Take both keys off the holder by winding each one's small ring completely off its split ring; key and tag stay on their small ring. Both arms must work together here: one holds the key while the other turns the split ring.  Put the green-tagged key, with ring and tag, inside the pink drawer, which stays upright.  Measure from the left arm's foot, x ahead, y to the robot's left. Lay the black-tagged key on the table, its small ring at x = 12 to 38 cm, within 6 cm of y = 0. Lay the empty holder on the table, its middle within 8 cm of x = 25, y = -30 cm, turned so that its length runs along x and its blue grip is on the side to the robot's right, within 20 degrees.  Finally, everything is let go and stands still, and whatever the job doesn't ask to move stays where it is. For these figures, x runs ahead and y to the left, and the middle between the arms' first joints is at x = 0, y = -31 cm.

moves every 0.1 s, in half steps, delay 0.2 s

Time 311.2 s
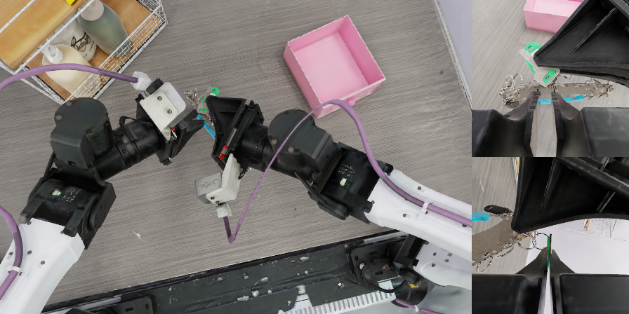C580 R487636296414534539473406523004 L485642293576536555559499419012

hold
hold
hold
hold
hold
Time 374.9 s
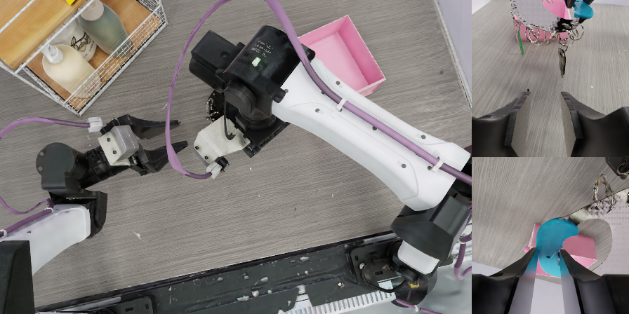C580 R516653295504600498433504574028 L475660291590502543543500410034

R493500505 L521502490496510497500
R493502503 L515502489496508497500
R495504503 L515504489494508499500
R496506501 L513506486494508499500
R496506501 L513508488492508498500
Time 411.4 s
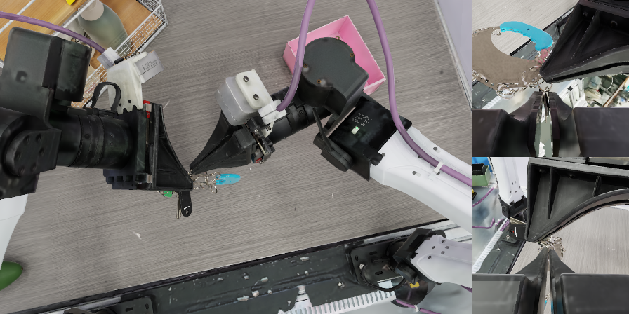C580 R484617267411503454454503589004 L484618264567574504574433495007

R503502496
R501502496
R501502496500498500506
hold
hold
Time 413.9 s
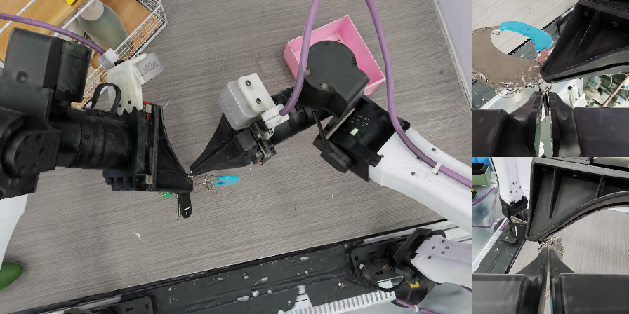C580 R484617266412502453453501588004 L484618263567574504574433495007

R507504487495500495500 L499500504
R507504487495500495500
R507504487495500495500
R505504487495498495500
R504504489495498495500
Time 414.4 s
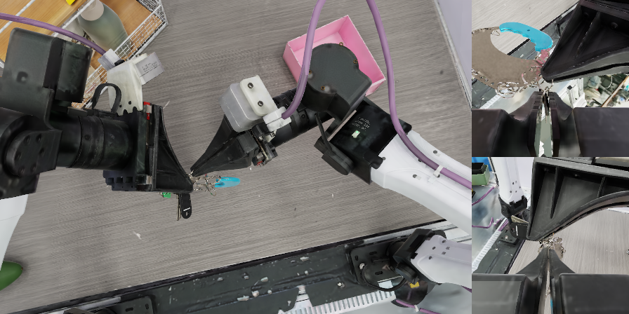C580 R485617266411502454454500589004 L484618263567574504574433495007

R502504492
hold
hold
hold
hold
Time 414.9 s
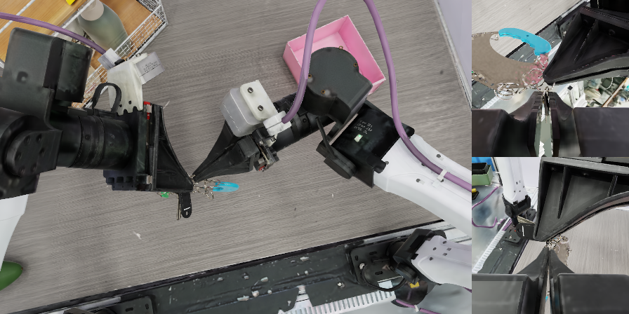C580 R485617264412503453453502588003 L484618263567574504574433495007

hold
hold
hold
hold
R500502500500500500490
hold
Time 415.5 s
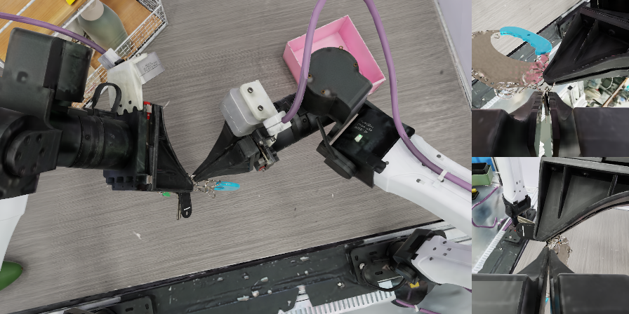C580 R485617264412503453453503588003 L484618263567574504574433495007

hold
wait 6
R500504500503500495498 L500502500501498496494
R500508500504502489498 L500506500499494494494
R498510498510502482498 L500510498500492490494
R496506497514502481498 L499504496503488486494
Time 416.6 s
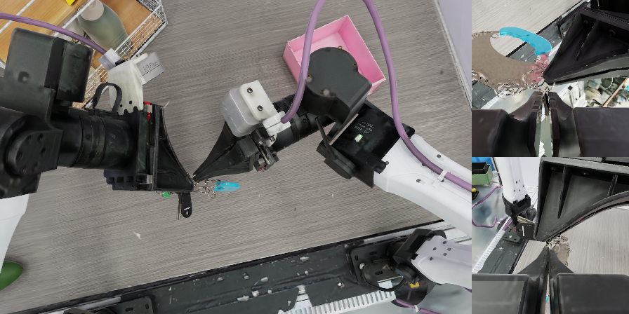C580 R485619264412504454454504589002 L484619263567574503574433495007

R496504497519502477498 L499500496503484484494
R496508499521502476498 L498504498502482482494
R498514502523504470498 L500510500500480482494
R495522505523504468498 L500516502497480483494
R494526507524506466498 L500520502497478483494
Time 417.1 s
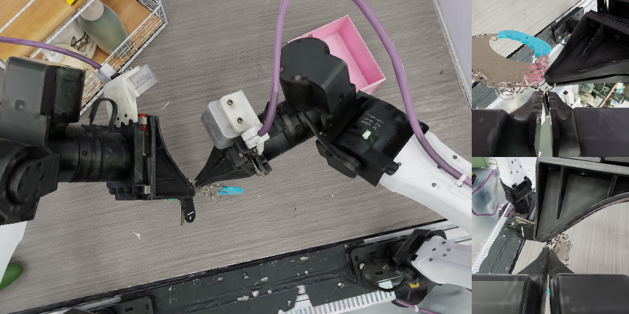C580 R485620262413519454455506589002 L484621261573568509569427497007

R496526509524506464498 L499518504500478482494
R496524509526506465498 L499518504500478480494
R496522511526506463498 L501514504502478480494
R497522514526506465498 L501514504500480482494
R497524514526506463498 L501514506500480482494
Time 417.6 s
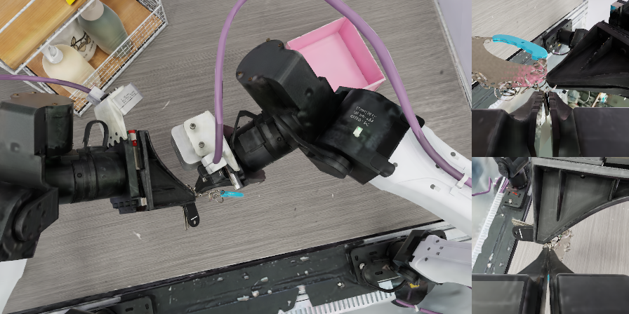C580 R485625260420542458457507590002 L483626260578560518560420503007

R499524516525506467498 L501514506500480482494
R499522516524506466498 L501514506500480482494
R500516518519506475498 L500508508499484487494
R500512520519506477498 L500504510501484488494
R500514520519506477498 L498506510499484487494
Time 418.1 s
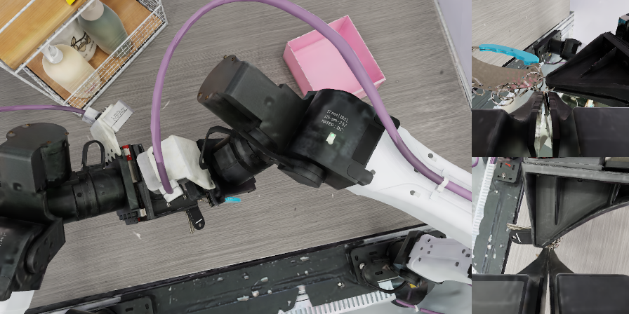C580 R484629259431562464459507591002 L484630259582551527551414505007

R498514518517504477498 L499510506499484487494
R496516518517504477498 L497510505498484489494
R498510520515504485498 L498504510497486493494
R499506522512504490498 L496500511497490495494
R499502522511504494498 L496498511496492497494
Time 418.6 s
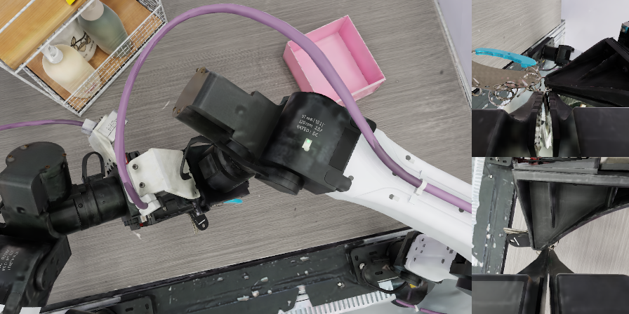C580 R484631259439573469461507592002 L484632258583544533545411506007

R497502522509504496498 L496498509496492499494
R498502520509504496498 L496500509496492499494
R498504520507502497498 L494500507494494499494
R498506518507502497498 L495502505496494501494
R499506516507502497498 L495502503496496501494
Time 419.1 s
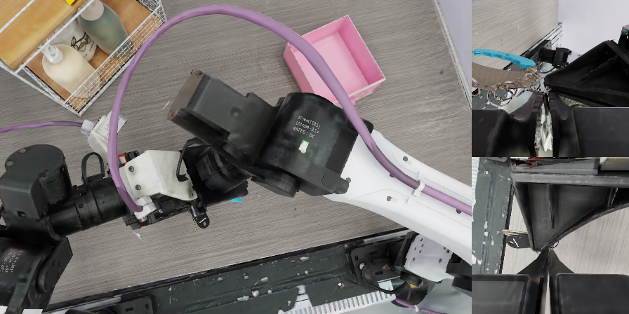C580 R484631259440575471461505592002 L484631259584543535543410507007

R501506513
R502504511
R502504509
R503504507
R503502505
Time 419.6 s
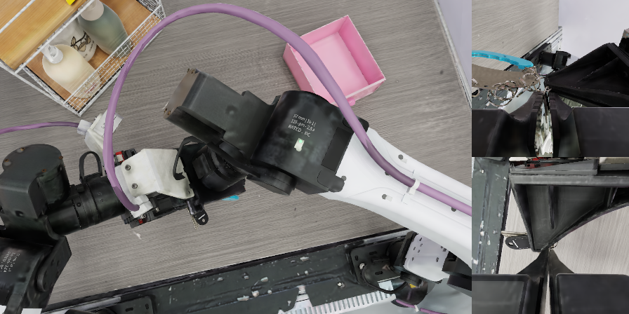C580 R484631260440575472461503592002 L484632260582543537543410509007

R503502505
R503502505
R503502505
R503502505
R503502505
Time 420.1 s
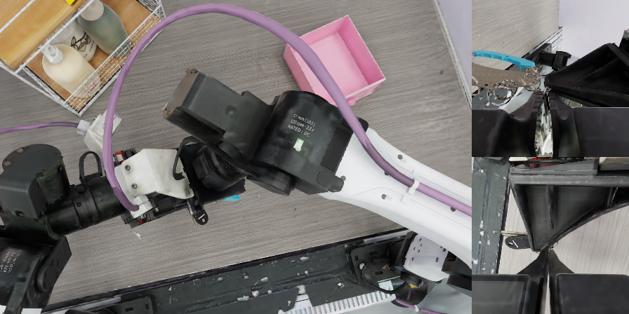C580 R484631260441576472461503592002 L483632260582543537543410509007

R503502505
R501502504
R501502504
R501502504
R501502504
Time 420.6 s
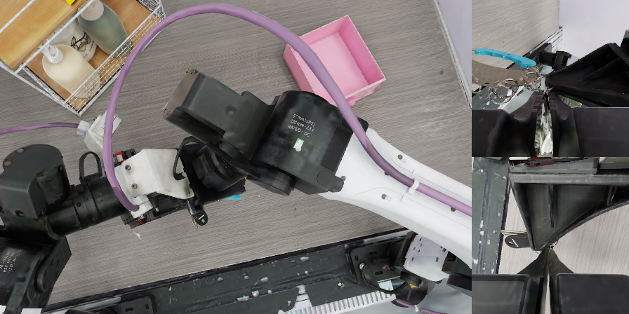C580 R484631260441576472461503592002 L483632260582544536543410510007

hold
hold
hold
hold
hold
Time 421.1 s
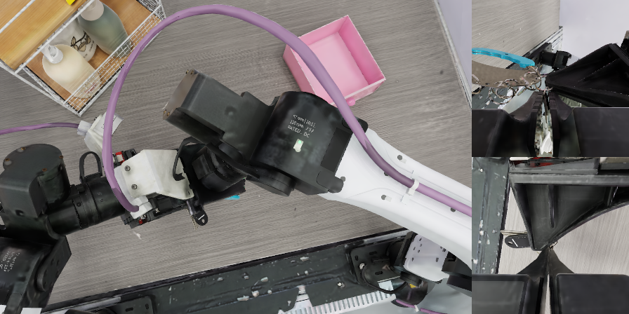C580 R484631260441576473461503592002 L483632260582544536543411510007

hold
hold
hold
hold
hold
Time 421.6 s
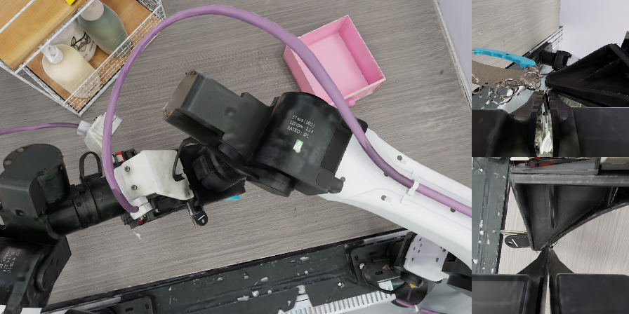C580 R484632260441576473461503592002 L483632260582544536543411511007

hold
hold
hold
hold
hold
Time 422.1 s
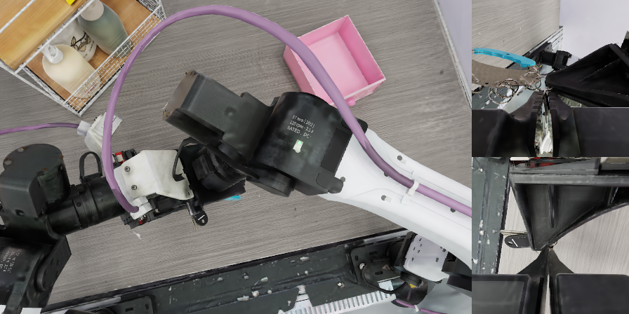C580 R484632260441576473461503592002 L483632260582544536543411511007

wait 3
R500500500500500500514
R498498500500500500513
R500498500496500507511
R487488495491496525500 L497510504
R479480492485496542500 L497518505499494504494
R469458491484494558500 L497516505499494504494
R458430487484494576500 L497516505499494504494
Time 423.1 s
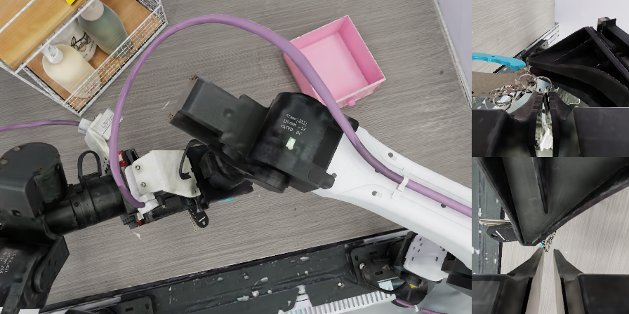C580 R489639262449582475466507594014 L484630259584542534542409508007

R448414485484492585500 L495518503497494505494
R446414483481492588500 L496518501495494505494
R446414485481490590500 L496516501495496503494
R448416485481490592500 L498512500
R450410485482488594500 L498506500
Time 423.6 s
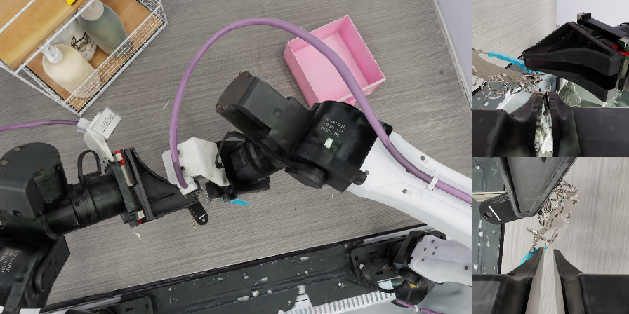C580 R492643263432568471469509595014 L484631260583542536543410508007

R452402486486486595500
R456396485488484596500
R463392484492484594500
R469390483495482593500
R477388481497482589500
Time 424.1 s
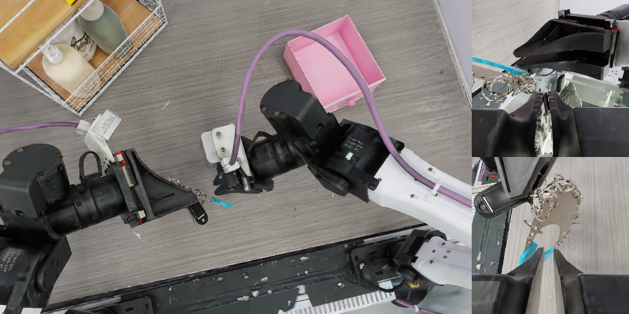C580 R490646263415542470473513595014 L483632260582544537543410509007

R484390478500482588500
R490398478501482582500
R497412475500482576500
R501420474505480562500
R506420471509480553500
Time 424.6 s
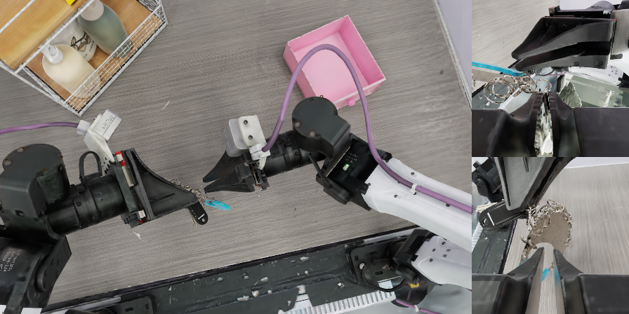C580 R486643264405511472473513595014 L483632260582544537543410510007

R509420469515480544500
R511422470519480537500
R510434471519482528500
R512448472516482522500
R512458474515484517500
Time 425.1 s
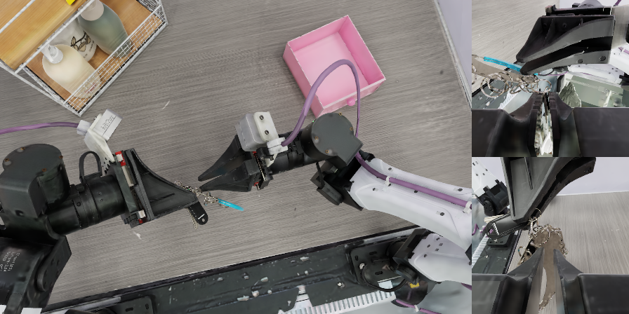C580 R485639264404494472471512595014 L483632260582544537543410510007

R511464476513484515500
R508470481514488513500
R507474487512492511500
R504480493511496508500
R501486496507498506500
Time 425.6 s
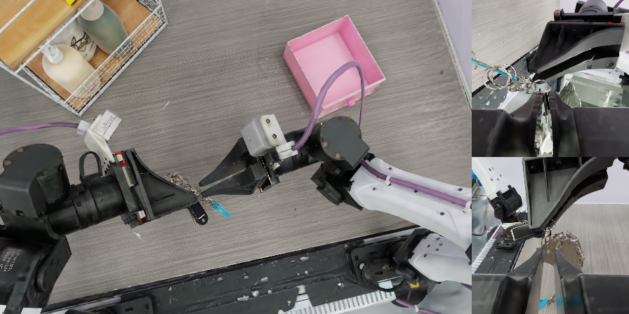C580 R486635262407490466465508593014 L483632260582544536543410510007

R500488500503500505500
R500490502
R500492502
R500496502
hold
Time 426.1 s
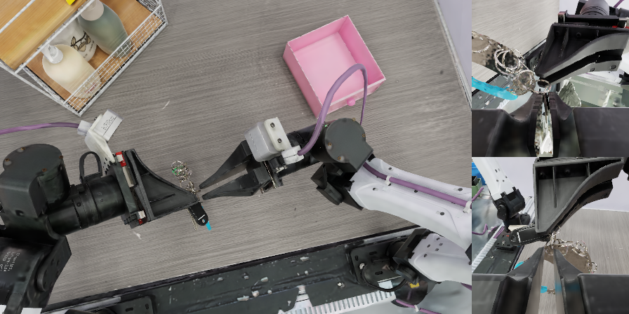C580 R486633261408488462462503592014 L483632260582544536543410510007

hold
hold
hold
R497500504
hold
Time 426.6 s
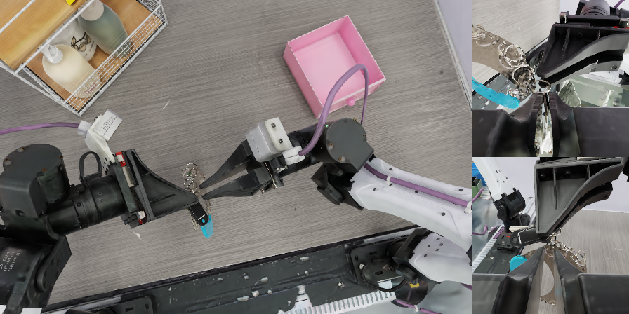C580 R486633260408487462462503592014 L483632260582544536543410510007

hold
hold
hold
hold
hold
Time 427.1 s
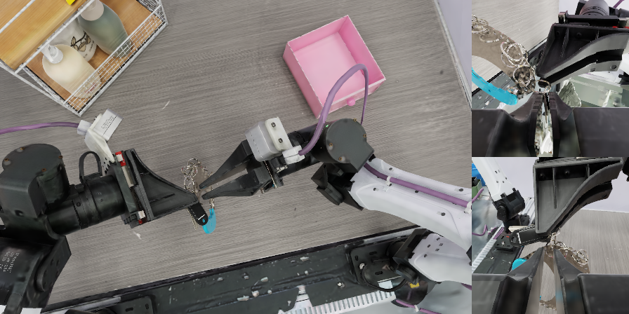C580 R486633261408487463462503593014 L484632260583543536543410510007

hold
hold
hold
hold
hold
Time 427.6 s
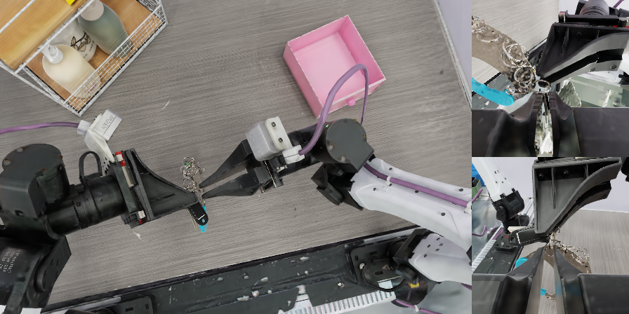C580 R486633261408487463463503593014 L484632260583543536543410510007

hold
hold
hold
hold
hold
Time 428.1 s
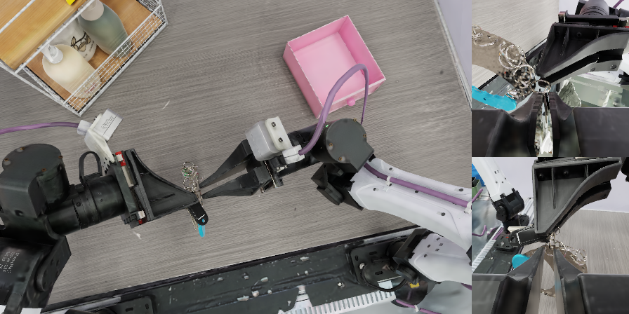C580 R486633261408487463463503593014 L484632260583543536543410510007

hold
hold
hold
hold
hold
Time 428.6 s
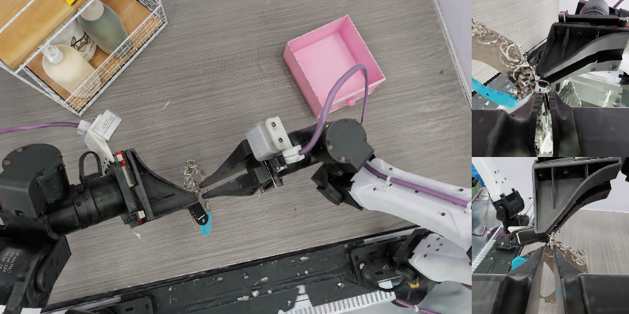C580 R486633261408487463463503593014 L484632260583543536543410510007

hold
hold
hold
hold
hold
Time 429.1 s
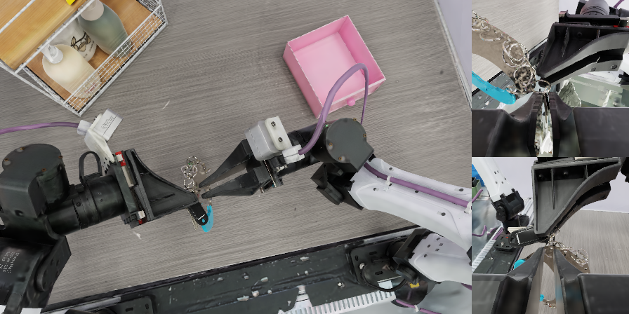C580 R486633261408487463463503593014 L484632260583543536543410510007

hold
hold
hold
hold
hold
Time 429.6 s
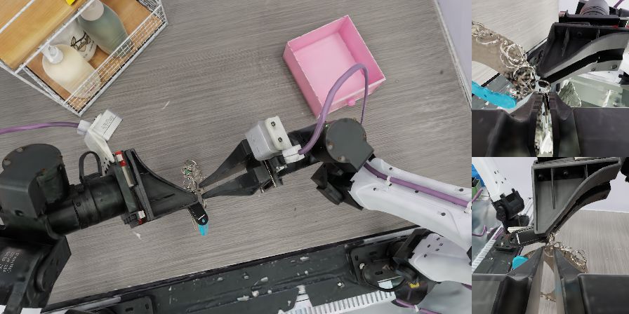C580 R486633261408487463463503593014 L484632260583543536543410510007

hold
hold
hold
hold
hold
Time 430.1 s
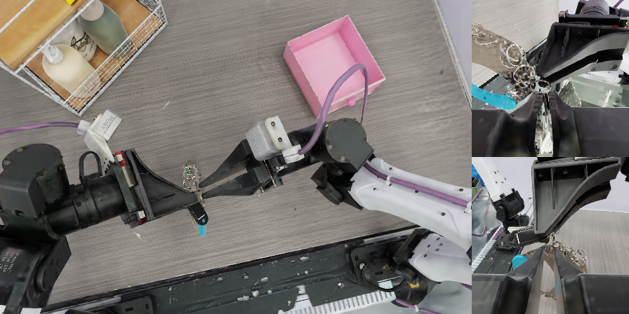C580 R486633261408487463463503593014 L484632260583543536543410510007

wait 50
R498498500502506500500
R498498502502510502500
R496496501502514502500
R496494501501516504500
R496494497501518504500
R497494493501518504500
R502496492502514502500
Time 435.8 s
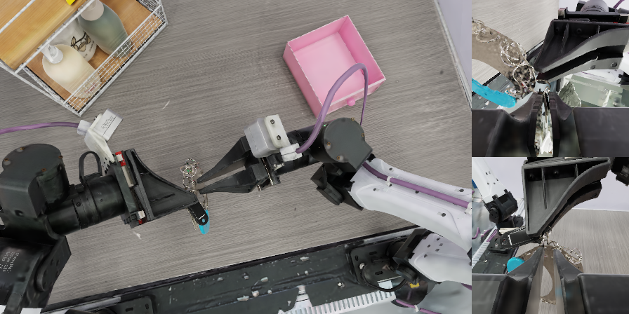C580 R485633263406487468467503594014 L484632260583543536543410510007

R503498495502510502500
R505500495500508500500
R506502493
R506504493
R506502493
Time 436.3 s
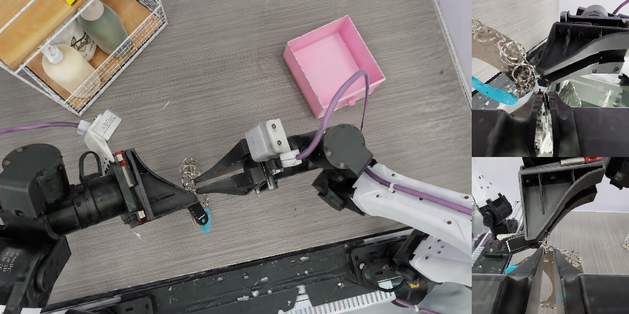C580 R484632263405486473472502596014 L484632260583543536543410510007

R503502495
R501502494
R501500494
R501500496
hold
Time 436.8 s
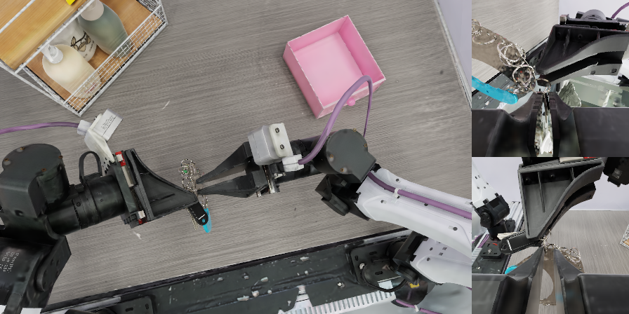C580 R485632262404486476475502597014 L484632260583543536543410510007

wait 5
R499500494500498500495
R500500492500498500495
R500500492500498500493
R500500492500498500494
R501498494500498500495
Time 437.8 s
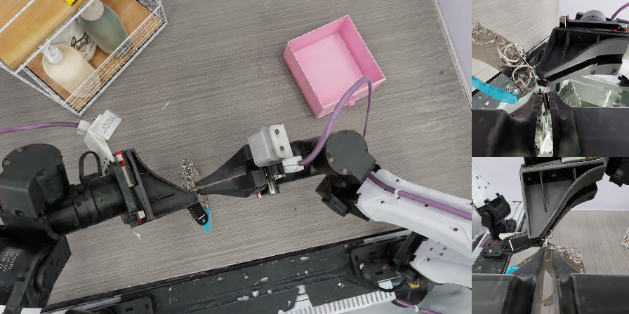C580 R485632262404486475475502597009 L484632260583543536543410510007

hold
hold
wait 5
R498500498504500493500
R498500498505500485500 L500500500
R498500500507500475500 L500500498502502500494
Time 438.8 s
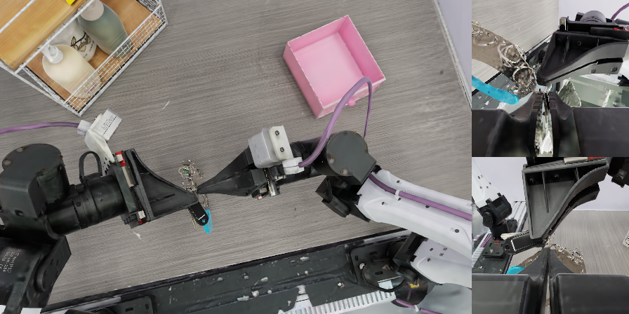C580 R485632261404486475474502597002 L484632260583543536543410510007

R496500501507498467500
R493502505508498461500 L500500500502502498494
R493504505509496457500
R495504503512498453500 L500502500502504498494
R497506504513498450500
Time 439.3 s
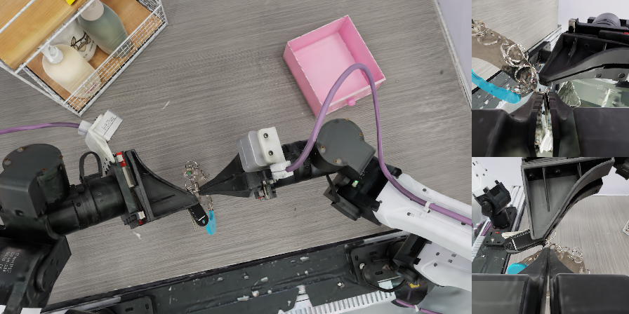C580 R485632261403502475475503597002 L484631259583543535543410510007

R502508502514498446500 L500502498502506498494
R504510503514498444500 L500502498502506498494
R504514503514498444500 L498504500
R503522505512498443500 L498506502500504500494
R505524503512498443500 L498506500
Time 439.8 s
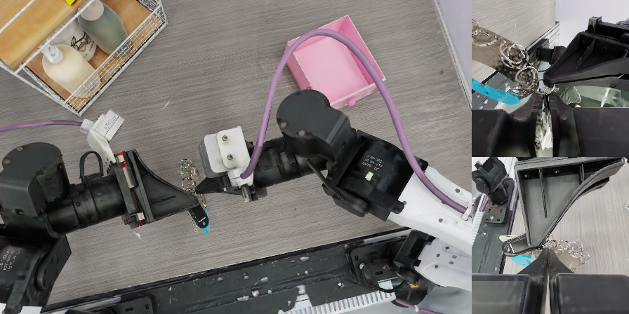C580 R484629261408531475475502597002 L484631259585541534541409507007

R506522501510498445500 L500504498498504498494
R508520502509498449500
R508516502508498453500
R509514504509498459500 L500500498500504498494
R509512504508500463500 L500500498
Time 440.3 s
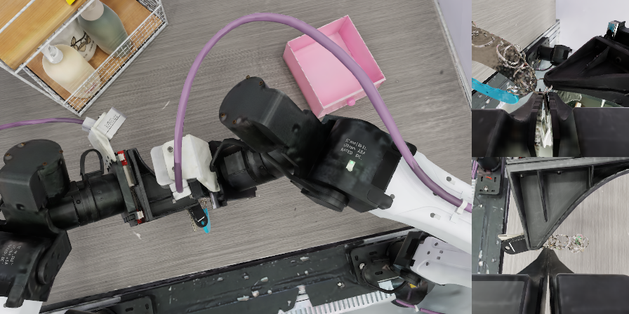C580 R484631261422559478474502597002 L484632259585541532541409506007

R507512506506500473500
R507510506502500482500
R503508507500500490500 L501498496
R500508508500500492500 L501498496
R500508508500502492500
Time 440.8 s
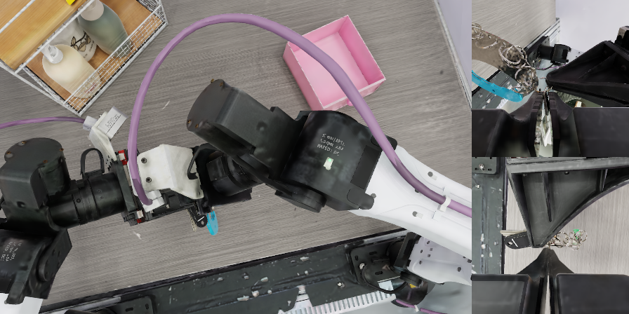C580 R485631260433571480473502596002 L484632259586541531541409506007

R500508508499502494500
R500508508
R500508508
R500508508
R500508508
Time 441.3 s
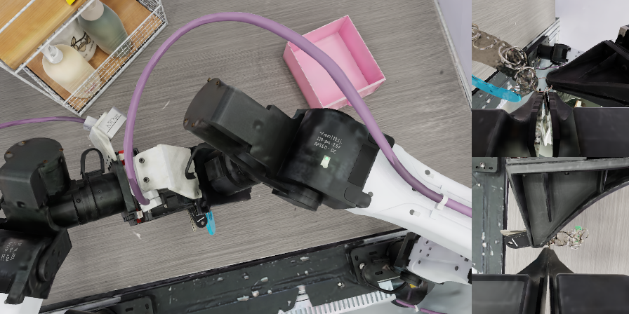C580 R485631260434572479473503596002 L484632259586540531541409505007

R501508506
R501506506
R501506504
R501506504
R502506502
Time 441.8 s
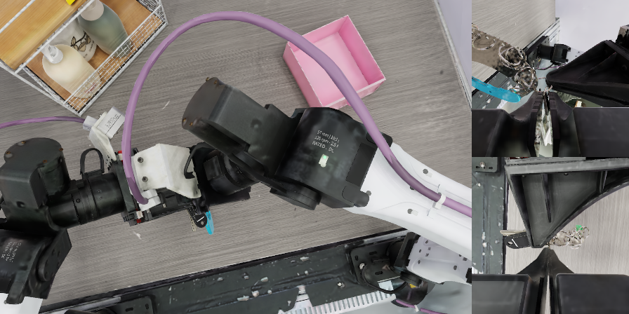C580 R485631260434572479473504596002 L484632259586540531541409505007

R502506502
R500506502
R500506502
R500506500
R502504502
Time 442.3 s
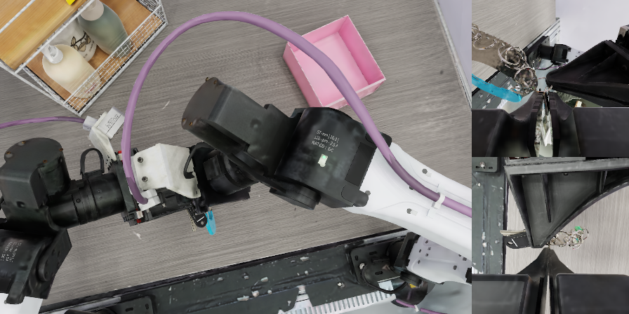C580 R485631260434572479473504596002 L484632259586541531541409505007

L500496498
hold
hold
hold
L500496498
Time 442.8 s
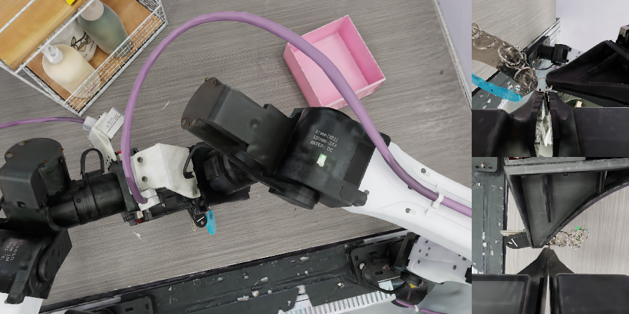C580 R484631260434572479473504596002 L484632259586541531541409505007

hold
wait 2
L500496498
L502496498
L502496498
L502496498
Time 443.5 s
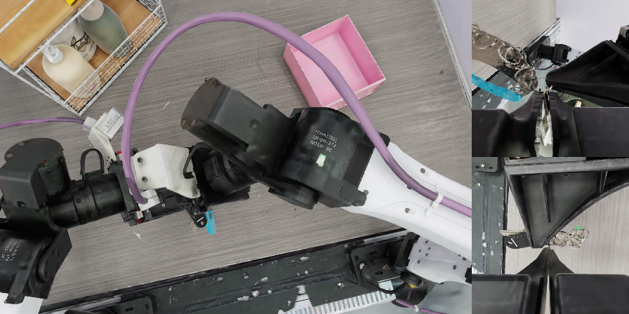C580 R484632260434572478473504596002 L484632259586541531541409506007

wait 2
L502496498
L504496499
L507498497
L507498497
L507498497
L507498497
L507498497
L507498497
L507498497
L506498499
L506498499
L504496499
L504496499
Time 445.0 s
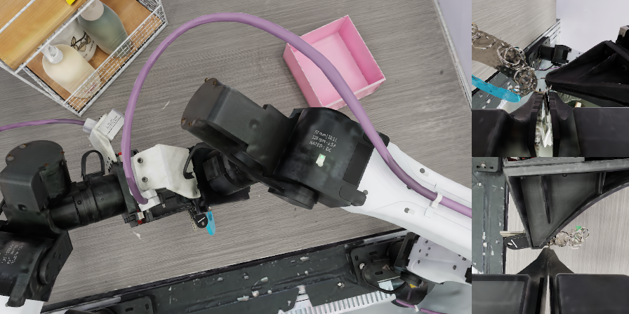C580 R484632260434572478473504596002 L484632259585541532541409506007

L502496500
L502496500
L502496500
L502498498
L502500498
L503502496
L503504496
R497498504 L502504498
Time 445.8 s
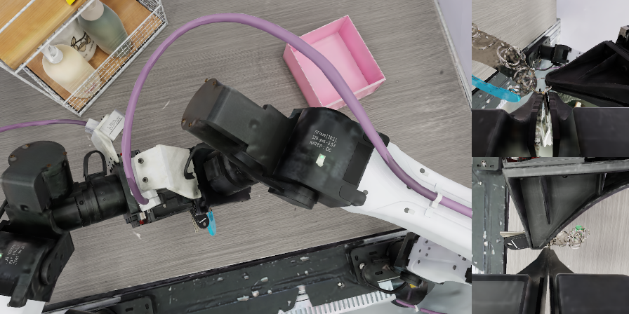C580 R485632260435573478473505596002 L484633259586541532541409506007

R497498504 L500502498
R497498504
R497498505
R497498504
R497498505
R497498505
R497496505
R497494504504500501511
R497492504504500501511
R497494504500502508509
